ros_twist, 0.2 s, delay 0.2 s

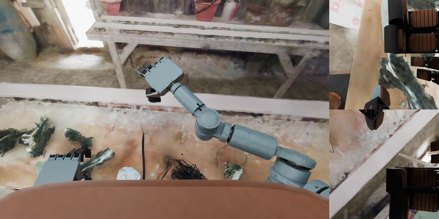R 531 33 247, 29 -12 -95, -94 -24 -26, 114, tips -77 -53 121, -111 -181 110, -86 -194 106, -14 -82 62, 6 -92 53. L 267 310 57, 0 1 -100, 91 41 0, 68, tips -75 70 111, -91 159 115, -60 153 113, -12 81 58, 8 92 52. Base. Head 0 50. Camera 59 -1 679, 64 0 -77, 0 -100 0

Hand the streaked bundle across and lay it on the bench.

right_twist: {linear: {x: 0.000, y: 0.000, z: 0.000}, angular: {x: 0.00, y: 0.00, z: 0.00}}
right_gripper: {position: 0.116}
right_thumb: {thumb_x: 0.000, thumb_y: 0.000, thumb_z: 0.000}
right_index: {index_x: 0.000, index_y: 0.000, index_z: 0.000}
right_middle: {middle_x: 0.000, middle_y: 0.000, middle_z: 0.000}
right_ring: {ring_x: 0.000, ring_y: 0.000, ring_z: 0.000}
right_little: {little_x: 0.000, little_y: 0.000, little_z: 0.000}
left_twist: {linear: {x: 0.000, y: -0.001, z: 0.147}, angular: {x: 0.01, y: 0.00, z: 0.00}}
left_gripper: {position: 0.017}
left_thumb: {thumb_x: 0.000, thumb_y: 0.000, thumb_z: 0.000}
left_index: {index_x: 0.000, index_y: 0.000, index_z: 0.000}
left_middle: {middle_x: 0.000, middle_y: 0.000, middle_z: 0.000}
left_ring: {ring_x: 0.000, ring_y: 0.000, ring_z: 0.000}
left_little: {little_x: 0.000, little_y: 0.000, little_z: 0.000}
cmd_vel: {linear: {x: 0.000, y: 0.000}, angular: {z: 0.00}}
head: {pan: 0.00, tilt: 0.00}
